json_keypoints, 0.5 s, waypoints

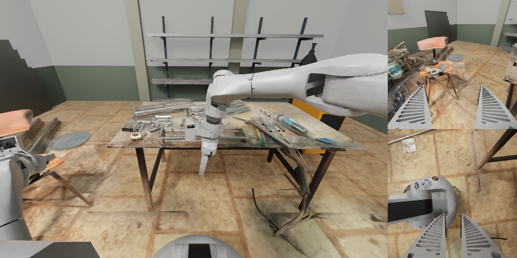R 289 -10 88, 2 14 -99, 99 -11 0, 34. L 242 658 162, 67 60 -44, 66 -75 -3, 119. Base. Camera -240 26 565, 89 0 -46, 0 -100 1
{"right": {"points": [286.8, -26.9, 206.9, 261.9, -7.2, 88.1, 315.7, -13.0, 88.2]}, "left": {"points": [162.3, 585.5, 214.4, 288.1, 606.0, 159.8, 196.2, 710.1, 164.0]}, "base": [0.0, 0.0, 0.000]}

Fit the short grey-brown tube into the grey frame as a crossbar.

{"right": {"points": [286.8, -26.9, 206.9, 262.0, -7.1, 88.1, 315.5, -13.0, 88.1]}, "left": {"points": [162.3, 585.3, 214.6, 288.1, 605.8, 160.0, 196.2, 710.0, 164.1]}, "base": [24.9, 3.3, 0.000]}
